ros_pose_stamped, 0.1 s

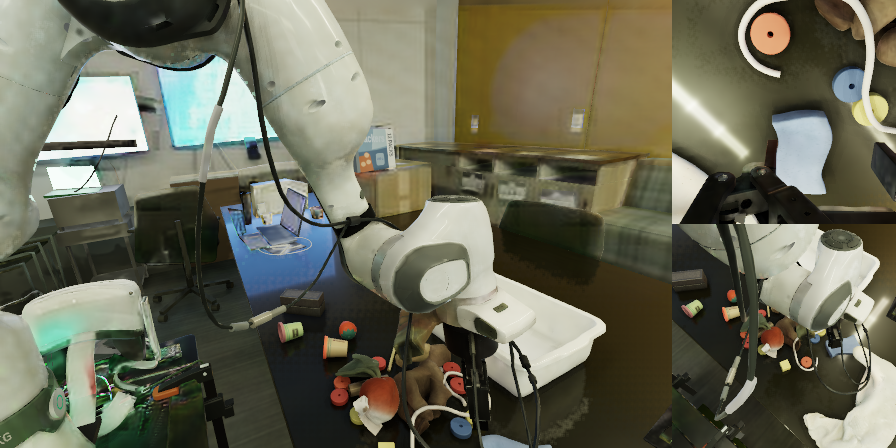R 609 -127 101, 10 -10 -99, 65 76 -1, 72. Camera 261 -432 555, 36 88 -30, 92 -40 -7
pose: {position: {x: 0.6089, y: -0.1271, z: 0.1012}, orientation: {x: 0.344, y: 0.936, z: -0.030, w: 0.063}}
gripper: {position: 0.0717}

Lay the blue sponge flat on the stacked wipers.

pose: {position: {x: 0.6247, y: -0.1412, z: 0.0915}, orientation: {x: 0.341, y: 0.938, z: -0.024, w: 0.062}}
